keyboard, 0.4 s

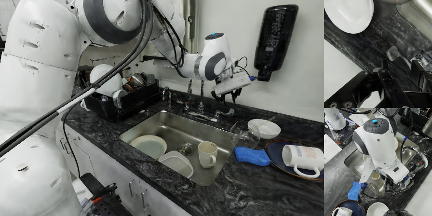R 318 338 722, 38 89 24, -93 36 12, 39. Camera 498, -2 44 90, 100 5 0

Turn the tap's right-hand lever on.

> a4 f5 s2 e1
